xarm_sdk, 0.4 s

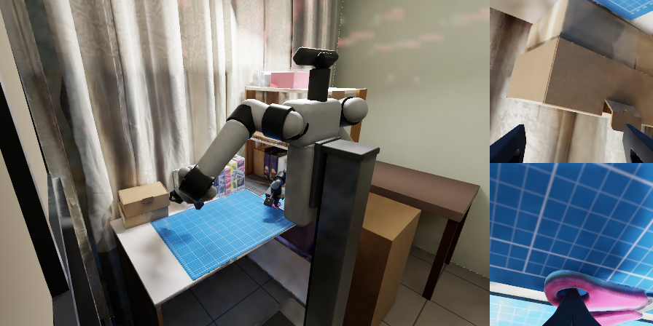R 307 -212 19, 9 -20 -98, 95 31 3, 0. L 516 260 160, 79 24 -57, -42 88 -21, 61. Camera -440 664 679, 71 -62 -34, -66 -76 0
right.set_servo_cartesian([307.3, -212.1, 19.4, 178.2, 12.4, 107.7])
right.set_gripper_position(0)
left.set_servo_cartesian([516.3, 259.8, 160.1, -159.9, 52.9, -138.5])
left.set_gripper_position(575)

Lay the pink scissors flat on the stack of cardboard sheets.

right.set_servo_cartesian([325.3, -174.9, 18.5, 179.3, 12.1, 112.7])
left.set_servo_cartesian([516.3, 259.9, 160.1, -160.0, 52.9, -138.5])
